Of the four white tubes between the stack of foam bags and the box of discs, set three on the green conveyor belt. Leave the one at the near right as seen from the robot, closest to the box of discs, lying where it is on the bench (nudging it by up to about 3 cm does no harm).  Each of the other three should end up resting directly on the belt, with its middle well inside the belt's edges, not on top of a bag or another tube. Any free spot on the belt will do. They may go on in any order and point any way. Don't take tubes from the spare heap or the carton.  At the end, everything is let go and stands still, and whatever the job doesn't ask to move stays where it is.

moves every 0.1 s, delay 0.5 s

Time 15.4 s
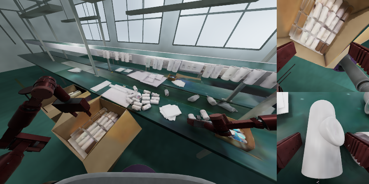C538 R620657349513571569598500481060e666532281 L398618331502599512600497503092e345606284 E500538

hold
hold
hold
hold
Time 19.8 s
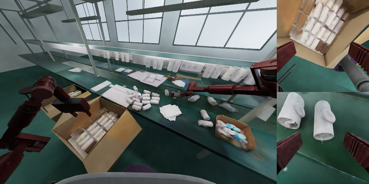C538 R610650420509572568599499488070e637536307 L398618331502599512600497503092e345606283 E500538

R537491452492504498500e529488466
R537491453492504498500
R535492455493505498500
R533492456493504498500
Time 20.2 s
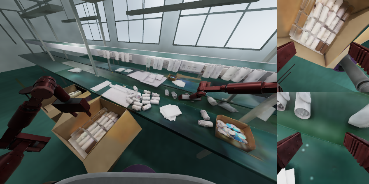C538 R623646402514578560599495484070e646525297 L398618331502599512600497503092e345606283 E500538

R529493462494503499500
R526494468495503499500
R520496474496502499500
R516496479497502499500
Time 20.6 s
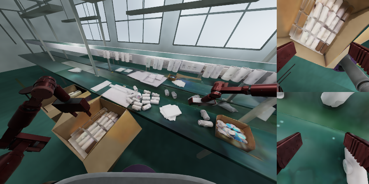C538 R638643381521585549597489479070e657519283 L398618331502599512600497503092e345606283 E500538

R508498489
R502499498
hold
hold
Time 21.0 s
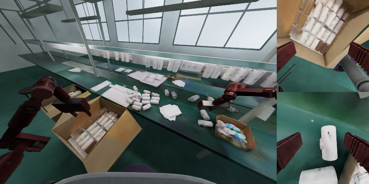C538 R650640365524588541596485476070e664516272 L398618331502599512600497503092e345606284 E500538

R500510502
R500520504
R501525505
R502527505499499500500
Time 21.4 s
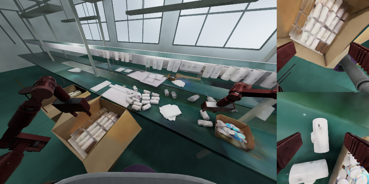C538 R654639361526589538595483475070e666515269 L398618331502599512600497503092e345606283 E500538

R503526504
R503522504
R502517502
R501511502
R501506501
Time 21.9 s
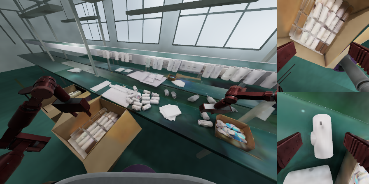C538 R654648362525589538595483475070e665518273 L398618331502599512600497503092e345606283 E500538

hold
hold
hold
R500500500500500500462
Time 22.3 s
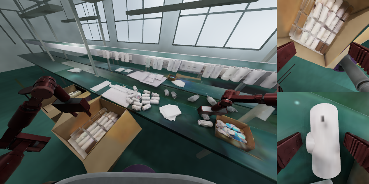C538 R655656364525589538596483476070e664522278 L398618331502599512600497503092e345606283 E500538

R500500500500500500462
R500500501500500500484
R500500500500500500484
R500500500500500500484
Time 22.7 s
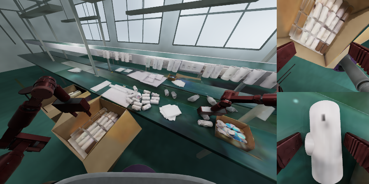C538 R655657364525589538596483476070e664523279 L398618331502599512600497503092e345606283 E500538

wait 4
R496488501
R492477503
R484477516504499501490
R477480528507497502490
R472491539509495503490
R470500547512494504490
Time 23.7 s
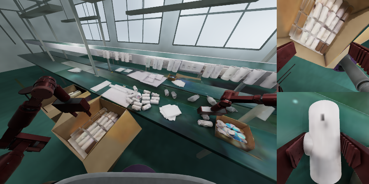C538 R655656364525589537595483475049e664523279 L398618331502599512600497503092e345606283 E500538

R469503549513493504490
R469505548512494504490
R473505551511494504490
R477506552509494503490
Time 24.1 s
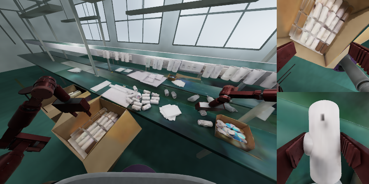C538 R646647376521586547597488478049e661521281 L398618331502599512600497503092e345606283 E500538

R486507551504497502490
R493508551499500501490e477524529
R496508546e480527524
R498509538498501501490
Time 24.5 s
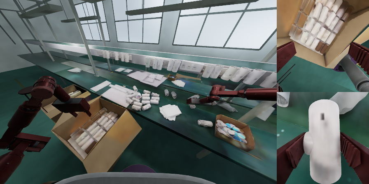C538 R635648395512578562599497484049e657526289 L398618331502599512600497503092e345606283 E500538

R499510530496500501490
R500513522494500501490
R501511515495501501490
R500508509496501502490
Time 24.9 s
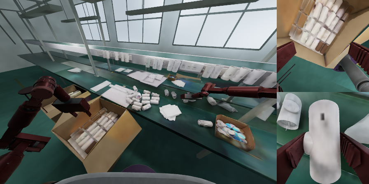C538 R629650417508574566599499489049e649536300 L398618331502599512600497503092e345606283 E500538

R499504505
hold
hold
hold
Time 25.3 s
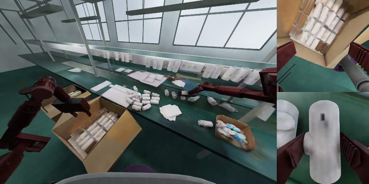C538 R630654430508578562599499489048e643547307 L398618331502599512600497503092e345606283 E500537

hold
R500500500500500500523
R501500500500500500523
R500500500500500500509
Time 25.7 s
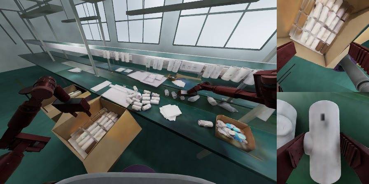C538 R630655432507580560599500488048e641551308 L398618331502599512600497503092e345606283 E500537

hold
hold
hold
R499495488503500499500
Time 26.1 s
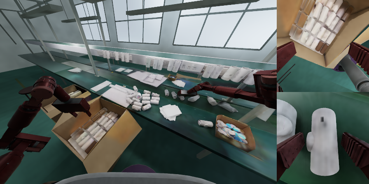C538 R630655432507580560599500488066e641551308 L398618331502599512600497503092e345606283 E500537

R498489476506500499500
R496482467509499498500
R496479460511499498500
R496477461506498498500
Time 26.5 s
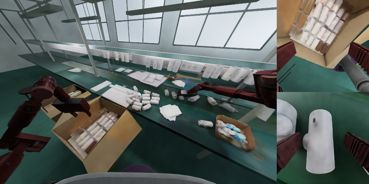C538 R630655432507580560599500488070e642550308 L398618331502599512600497503092e345606283 E500537

R494478463502498499500
R497480472
R498483479
R499491489
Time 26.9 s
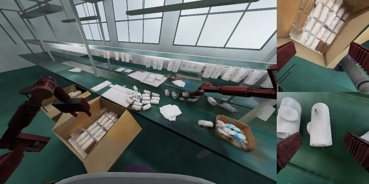C538 R628651420509574567599501486070e646538303 L398618331502599512600497503092e345606283 E500538

R501497498
hold
hold
hold
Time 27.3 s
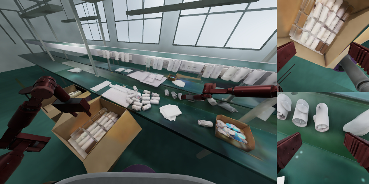C538 R626642405508571570599500488070e652527294 L398618331502599512600497503092e345606284 E500538

hold
hold
hold
hold
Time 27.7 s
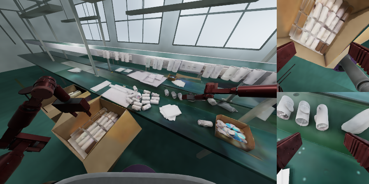C538 R626641404508571570599500489070e653525292 L398618331502599512600497503092e345606283 E500538

hold
hold
hold
hold
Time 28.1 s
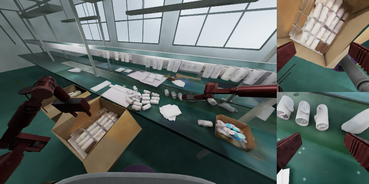C538 R626641404508571570599500489070e653525292 L398618331502599512600497503092e345606283 E500538

hold
hold
hold
hold
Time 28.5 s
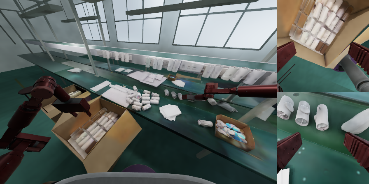C538 R626641404508571570599500489070e653525292 L398618331502599512600497503092e345606283 E500538

done
